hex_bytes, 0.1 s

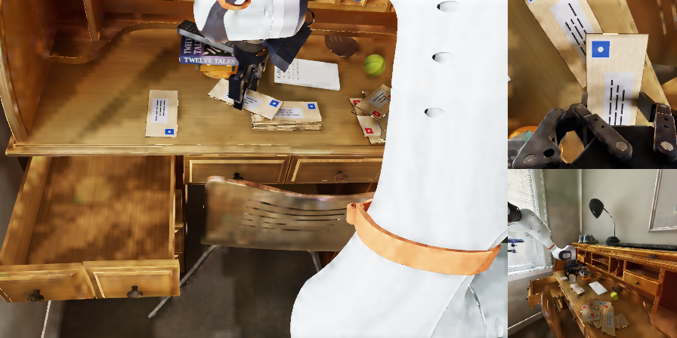R 55 643 752, 1 100 0, -43 0 -90, 69. Camera 713, 9 76 64, 99 -11 0

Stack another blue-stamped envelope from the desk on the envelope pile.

8917BE80A7FB7FF70F8C4
